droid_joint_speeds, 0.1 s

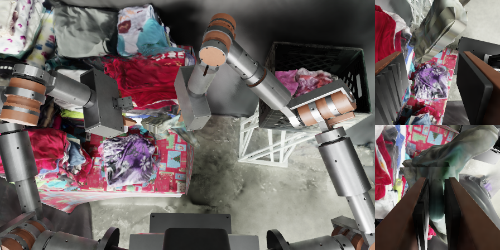R joints 13 98 45 -50 80 117 149, 362 33 544, -6 23 -97, -96 -26 -1, 10. L joints -26 66 -36 -97 -114 104 -24, 339 176 597, 11 -42 -90, -97 -23 -2, 37. Camera 54 13 1268, 36 1 -93, 1 -100 0

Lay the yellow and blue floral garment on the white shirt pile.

[0.17, 0.30, -0.23, 0.45, 0.08, -0.33, 0.03, 1.00, 0.00, 0.02, 0.00, 0.00, 0.00, -0.01, 0.01, 0.49]
